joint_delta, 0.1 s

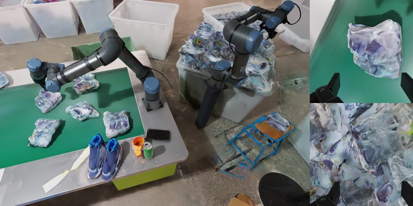R joints -159 -70 -112 -69 104 16, 88 -723 347, 34 -20 -92, -94 -16 -31, 87. L joints -3 -122 -77 -51 67 136, 284 1062 210, 41 29 -86, -71 -50 -50, 87. Camera -853 612 1112, 59 -23 -77, -36 -93 0

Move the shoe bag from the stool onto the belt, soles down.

R412437494558522499501 L500500500500500500501
